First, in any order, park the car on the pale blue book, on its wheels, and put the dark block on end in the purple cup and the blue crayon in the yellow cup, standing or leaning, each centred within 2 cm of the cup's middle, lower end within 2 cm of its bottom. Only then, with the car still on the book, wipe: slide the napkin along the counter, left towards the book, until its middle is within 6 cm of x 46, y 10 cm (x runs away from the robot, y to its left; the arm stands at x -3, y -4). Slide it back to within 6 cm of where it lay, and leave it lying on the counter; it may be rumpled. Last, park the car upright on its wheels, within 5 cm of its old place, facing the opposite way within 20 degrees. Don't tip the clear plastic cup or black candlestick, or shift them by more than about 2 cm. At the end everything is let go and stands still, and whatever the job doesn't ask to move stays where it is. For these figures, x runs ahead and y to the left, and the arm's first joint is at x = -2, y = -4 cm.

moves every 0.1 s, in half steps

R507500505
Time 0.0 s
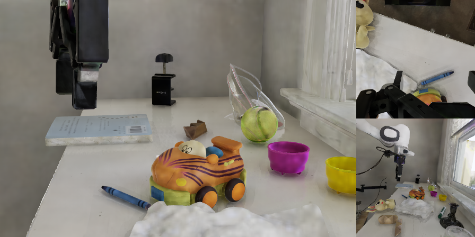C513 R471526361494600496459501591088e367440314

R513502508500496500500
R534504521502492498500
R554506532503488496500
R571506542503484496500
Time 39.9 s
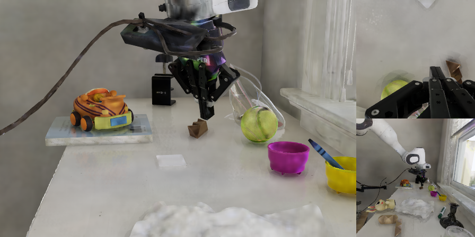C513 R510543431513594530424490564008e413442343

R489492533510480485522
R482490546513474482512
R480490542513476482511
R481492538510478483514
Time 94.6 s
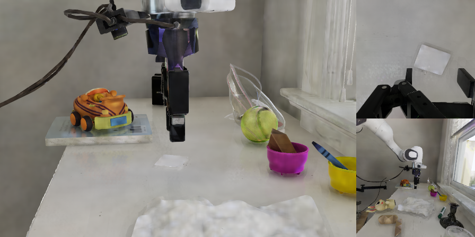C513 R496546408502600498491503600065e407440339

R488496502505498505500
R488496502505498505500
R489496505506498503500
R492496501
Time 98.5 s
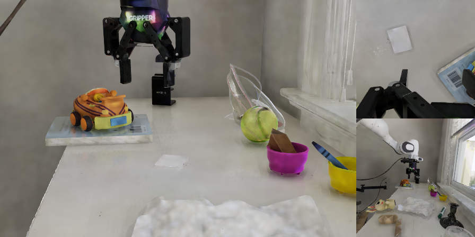C513 R485530422502600501411501545077e401438337

R466492544495440503512
R468494544495442503511
R467494546495442503500
R469496546495442503500
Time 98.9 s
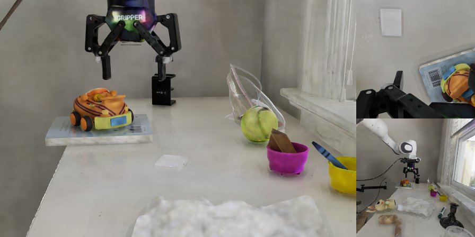C513 R479530428502600501401501517088e400438338

R469496548495440503500
R469496548495440503500
R469496548495442503500
R471496549495442503500
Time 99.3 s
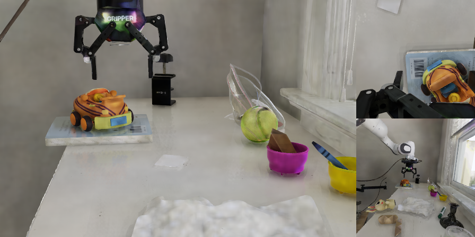C513 R474530434501600502401501488088e401439340

R471496549495442503500
R471496547495442503500
R474494543494446503500
R481494534494458501500
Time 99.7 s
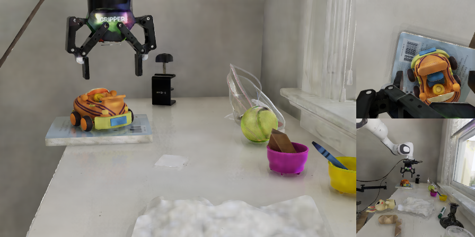C513 R469531441500600502408501461088e402439342

R486494530494464501500
R491494525494470501500
R493494521494472501500
R495494520494474501500
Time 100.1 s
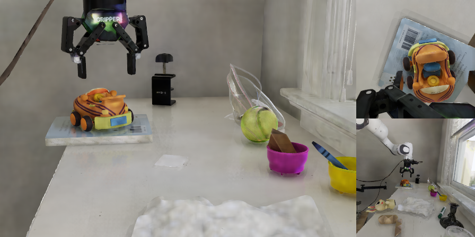C513 R467531444500600502415501448088e403440343

R496494516494478499500
R496494516494478499500
R496494518494478499500
R498494514494484499500
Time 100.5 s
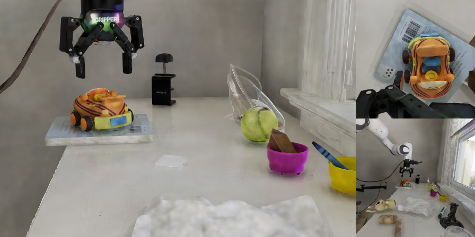C513 R465531446499600502420501440088e403440344

R503494510494490499500
R505494505494494499500
R506494503494496499500
R506494503494496499500
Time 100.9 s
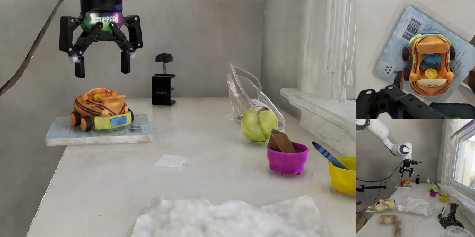C513 R465530447499600502422501438088e403440345

R506494503494496499500
R506496503
R506500501
R504500501
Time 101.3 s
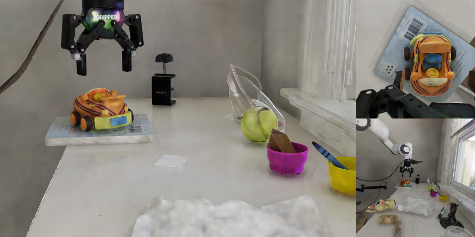C513 R465530447499600500423499437088e405441346

hold
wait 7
R499508494500502500500
R497518492
R497542492500504500500
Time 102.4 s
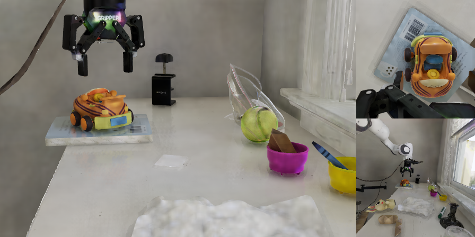C513 R466531447499600499422499437088e405441346

R495568491
R497580495
R498586500
R500572502505504497500
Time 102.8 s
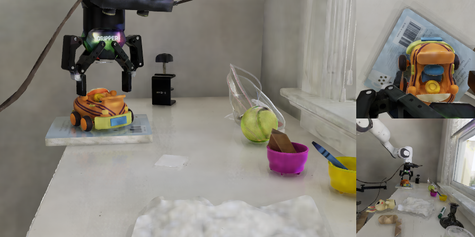C513 R465540445498600498423497437088e406441347

R502558502505504497500
R501536504505504497460
R501522504505504497460
R501512504505504497460
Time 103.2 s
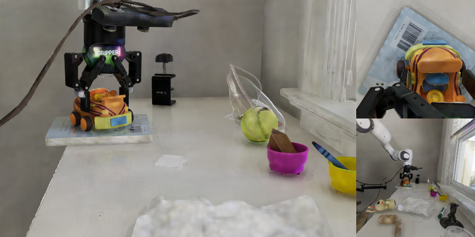C513 R465545445498600498423497437071e407442348

R501510504505504495460
R501512504503504496460
R502512502503504496460
R502502502503506496460
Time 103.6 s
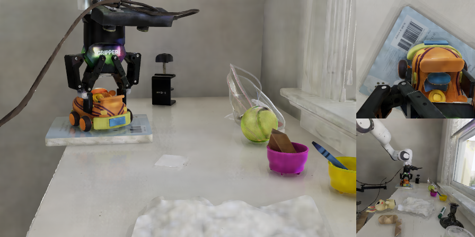C513 R465545446498600498422498437065e407442348

R502494500503504496490
R505472497503512496490
R507452491502520498490
R518452468502532498490
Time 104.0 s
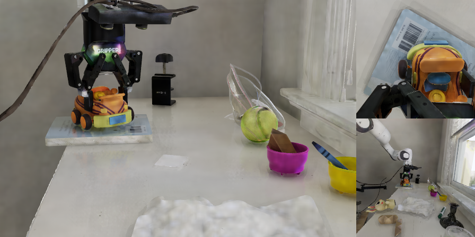C513 R466543446500600500419500442065e407441347

R530458446500544498490
R534468426500550502490
R534478414499554504490
R530482411499556504490
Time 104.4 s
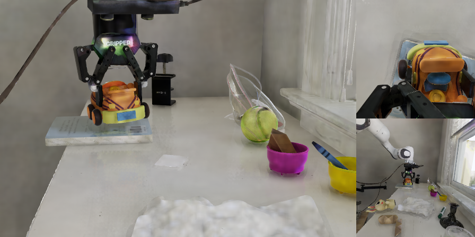C513 R473540437502600499407502463065e404440344

R526482413501558504490
R522482416501558504490
R521480420503558505490
R523480422503558505490
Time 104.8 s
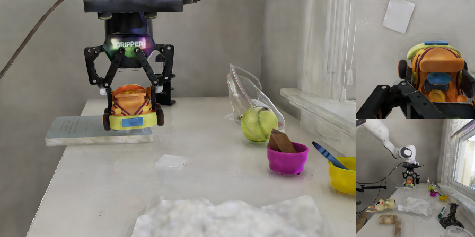C513 R480540424502600498400502491065e402439339

R525482423505556505490
R525482423505556505490
R525484423505558505490
R524482425505558505490
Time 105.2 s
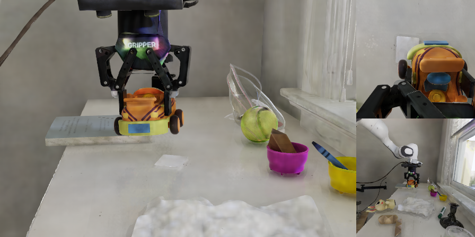C513 R486539412502600497402502519065e400438336

R524482427505558505490
R526482429505558505490
R526482429506558503490
R526484429506558503490
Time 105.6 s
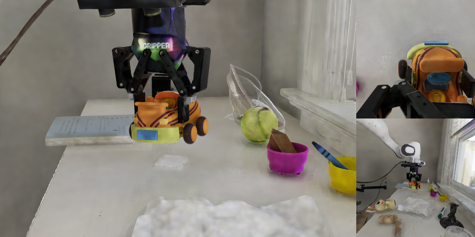C513 R493539401502600497411503546065e399437333

R526484429506556503490
R526486429506556503490
R528488429506556503490
R525500435506554503490
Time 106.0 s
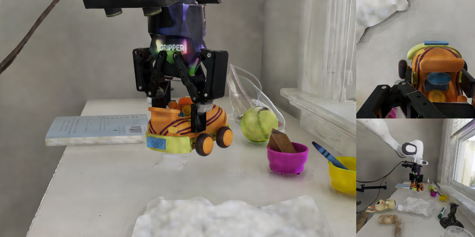C513 R498539389501600497427503569065e399437332

R522510444506546503490
R515512462506536503490
R507520477506522503490
R504524488506512503490
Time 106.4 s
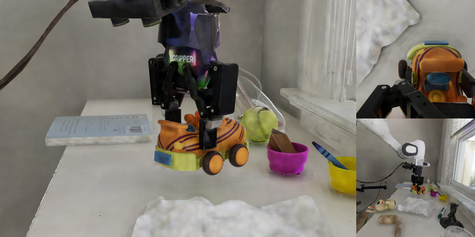C513 R501542382501600498440502580065e400437331

R503526496506506503490
R504524499506506503490
R504520501504504503490
R504514501504504503490
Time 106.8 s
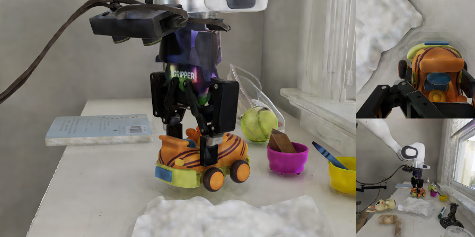C513 R502546381501600498441502580065e401437331

R504512503
R504510501
R504512501
R502508500
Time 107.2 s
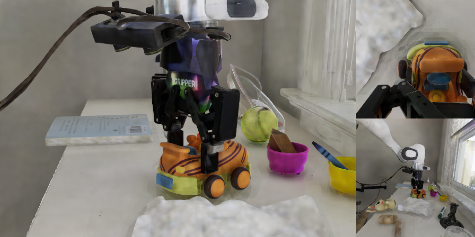C513 R502548381501600498441502580065e402438332

R502506500
R500506500
R500506500
R498506500
R498506500
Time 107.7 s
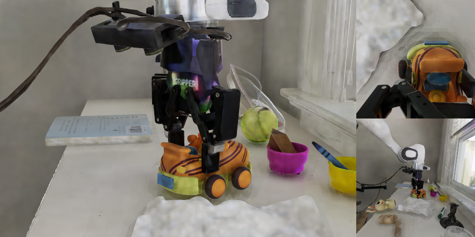C513 R502548381501600499441502581065e402438332

R498506500
R498504500
R498504502
R498504502
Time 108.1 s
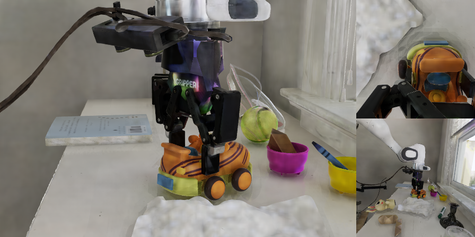C513 R502548381501600500442501582065e402438332

R498504502
R498504502
R498504502
R498504502
R498502502500498502523
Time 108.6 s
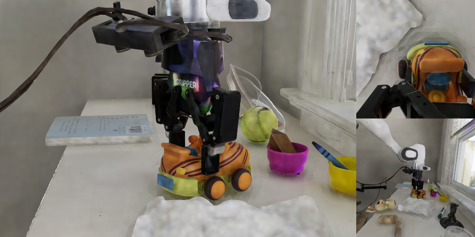C513 R502548381501600500442501582065e402438332

R498502502500498502523
R498502502500498502523
R500496502500498500516
R502480502502498498507
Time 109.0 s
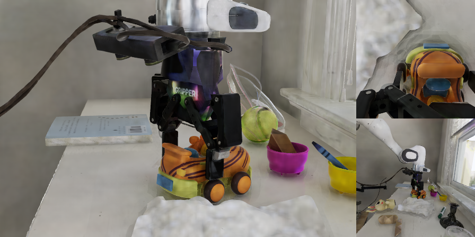C513 R502551381499600499442500581088e403438332

R504464503
R504444501
R502426500
R498408498
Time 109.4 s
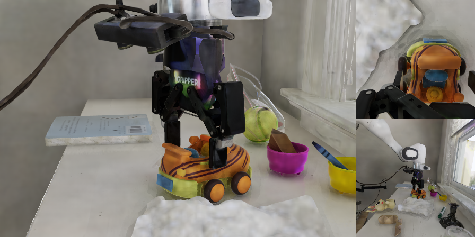C513 R503546381500600500441500581088e402438332

R496396497
R497396495
R495400495
R495420495
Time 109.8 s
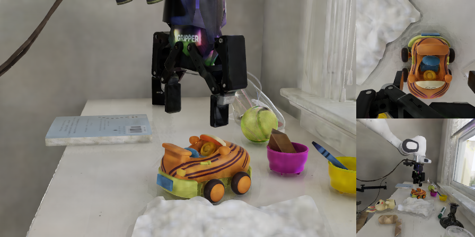C513 R503534381500600500441500581088e398437330

R495438495
R495460495
R497472495
R497480495
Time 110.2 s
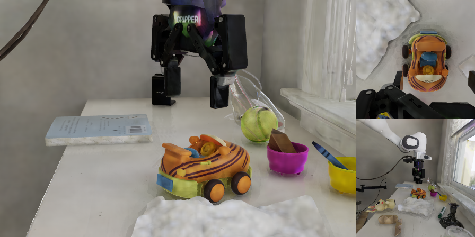C513 R503530381501600500441500581088e397437329

R497482495
R497482495
R497482495
R497482495
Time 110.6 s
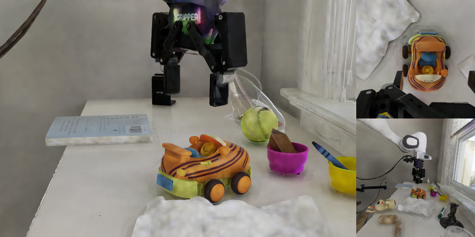C513 R502529381500600500441500581088e397437329

R497486495
R499492496
hold
hold
